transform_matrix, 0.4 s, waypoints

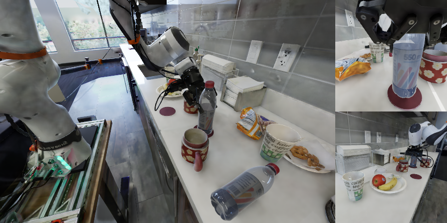R 559 -50 123, 20 -74 -64, -97 -26 -1, 64. Camera 316 -445 412, 17 81 -56, 97 -22 -4
matrix: 0.159 -0.966 0.203 0.559 -0.623 -0.258 -0.739 -0.050 0.766 -0.009 -0.643 0.123; gripper: 0.064

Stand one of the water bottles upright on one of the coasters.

matrix: 0.170 -0.966 0.196 0.558 -0.629 -0.259 -0.733 -0.048 0.759 0.001 -0.652 0.120; gripper: 0.030
